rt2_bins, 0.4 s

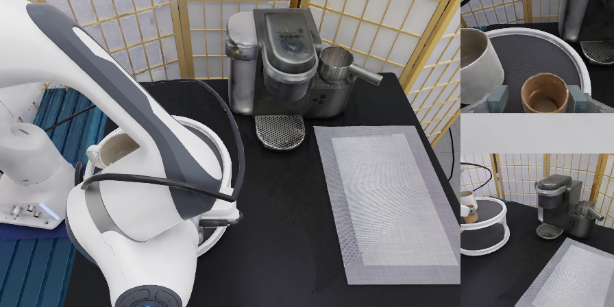R 335 -115 235, 2 83 -56, 100 -3 -2, 72. Camera 408 -444 785, 3 58 -81, 100 -5 0

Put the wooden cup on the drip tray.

0 128 128 128 128 128 128 0
